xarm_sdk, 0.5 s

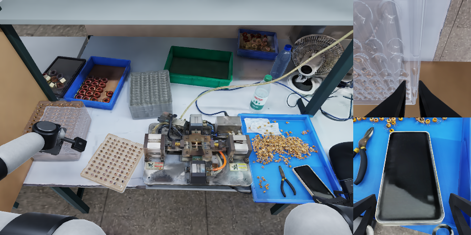R 311 -527 43, 73 20 -65, 23 -97 -4, 89. L 425 493 165, 3 43 -90, -100 1 -3, 15. Camera 19 29 877, 62 1 -78, 1 -100 0
right.set_servo_cartesian([311.4, -526.8, 43.1, -176.9, -49.2, 11.1])
right.set_gripper_position(843)
left.set_servo_cartesian([425.3, 493.2, 165.3, -177.9, 25.7, -89.7])
left.set_gripper_position(140)

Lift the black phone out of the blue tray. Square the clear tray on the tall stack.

right.set_servo_cartesian([312.6, -524.7, 42.3, -177.1, -49.6, 11.6])
right.set_gripper_position(518)
left.set_servo_cartesian([424.4, 495.0, 163.4, -177.9, 25.7, -89.6])
left.set_gripper_position(0)
